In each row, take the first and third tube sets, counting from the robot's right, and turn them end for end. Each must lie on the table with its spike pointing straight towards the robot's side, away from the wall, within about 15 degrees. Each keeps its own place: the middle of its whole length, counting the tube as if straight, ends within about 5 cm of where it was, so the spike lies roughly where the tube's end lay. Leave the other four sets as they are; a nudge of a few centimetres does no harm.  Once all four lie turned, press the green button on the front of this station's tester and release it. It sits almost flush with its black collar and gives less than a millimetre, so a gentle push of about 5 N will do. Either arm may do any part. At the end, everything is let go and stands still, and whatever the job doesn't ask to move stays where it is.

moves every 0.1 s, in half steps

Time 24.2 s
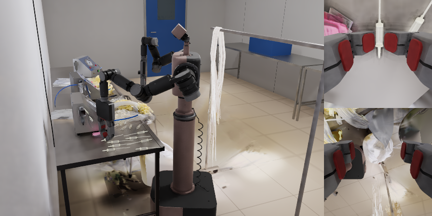C520 R461678855496600502507499600106e491620881 L413708674498600501567502426011e466620648 E500548

L500504500
L500502500e503508510
Le502508508
hold
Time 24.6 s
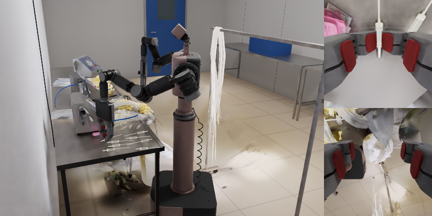C520 R461678855496600502507499600106e491620881 L412708673498600501568502426010e467621649 E500548

L500496500
L500492500
L498478500
L500468500
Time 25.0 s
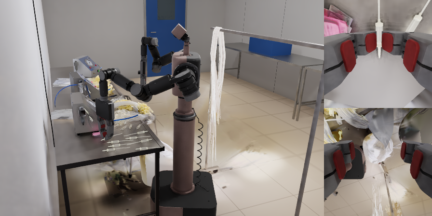C520 R461678855496600502507499600106e491620881 L412706673498600501568502426010e466619649 E500548

L500468500
L498468502500500502500
L498476502
L498486500500500502500
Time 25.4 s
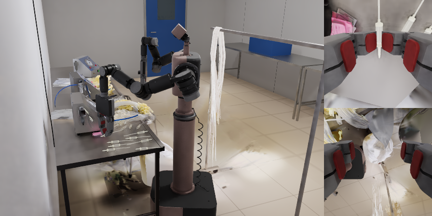C520 R461678855496600502507499600106e491620881 L412700673497600501567502426010e466616649 E500548

L498494500
hold
hold
hold
L504500502500484500500
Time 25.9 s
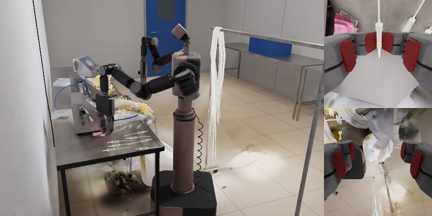C520 R461678855496600502507499600106e491620881 L412699674497600501569503428010e466617649 E500548

L508500502500470500500
L520502501502438498500
L530502498502410494500
L536502492502400496500
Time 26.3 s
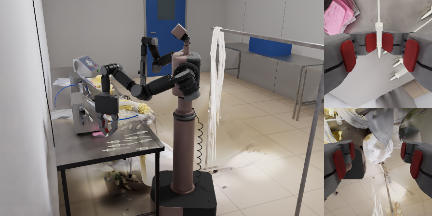C520 R461678855496600502507499600106e491620881 L417699673499600500597501475010e467622650 E500548

L541500488500392498500
L540504492500392500500
L538504496502392500500
L535504508502392500500
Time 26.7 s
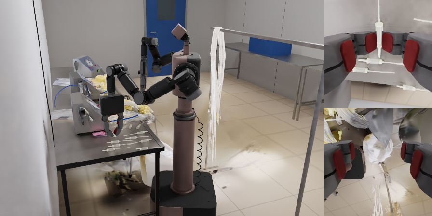C520 R461678855496600502507499600106e491620881 L425699671499600500582501557010e471632654 E500548

L529502516500392500500
L520502533502390500500e514510537
L512502545502390500500e510500534
L506504544500398498500
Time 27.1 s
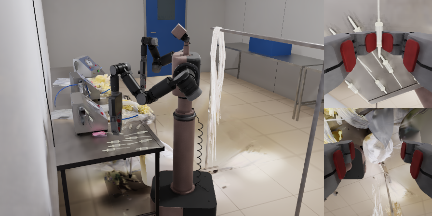C520 R461678854496600502507499600106e491620881 L429700677500600500511500599010e474635663 E500548

L506506546500404498500
L508514530500434500500
L507522518502460500500e508520500
L504528508500482500500e501522480
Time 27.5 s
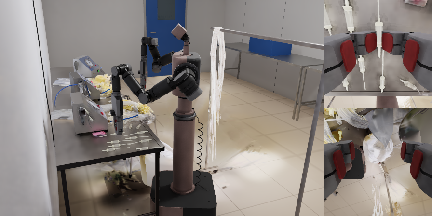C520 R461678855496600502507499600106e491620881 L430703684500600501466499594010e476636668 E500548

L502530498
L502526496
L502518498
L500508500500498500521
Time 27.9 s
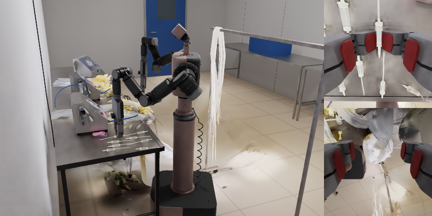C520 R461678855496600502507499600106e491620881 L431707684500600500466499594017e477639666 E500548

L500502500500500500521e491500478
L500492500500500500506e487494475
L500486496
L500472498
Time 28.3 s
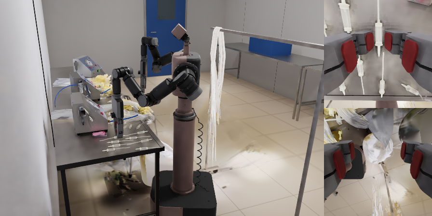C520 R461678855496600502507499600106e491620881 L431706684499600501466499594027e475639663 E500548

L500462498
L499454480502498500540
L502450462500496500540e480476469
L502462436500494500540e483490453
